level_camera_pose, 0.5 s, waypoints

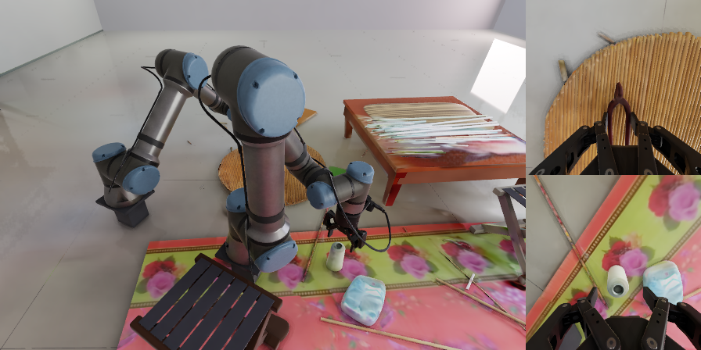R 267 784 653, 0 100 0, 68 0 -73, 87. L -57 859 1373, 0 100 0, 100 0 7, 47. Camera 908, 0 60 80, 100 0 0
R567696413500600500568500427087 L486715593500600500600500507047

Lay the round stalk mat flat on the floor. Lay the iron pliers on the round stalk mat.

R566703413500600500568500427078 L486717593500600500600500507007
